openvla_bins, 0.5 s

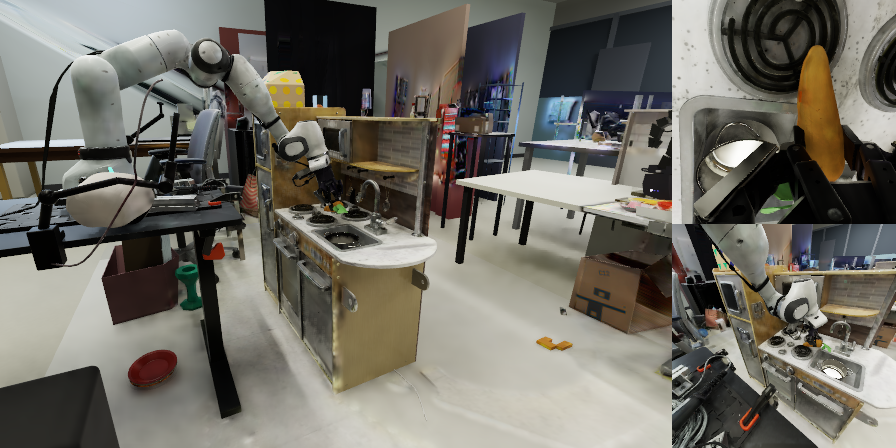R -3 -72 1377, 31 90 30, 71 -43 55, 32. Camera 508, 0 -95 -31

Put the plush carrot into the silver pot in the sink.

142 144 85 105 133 127 0
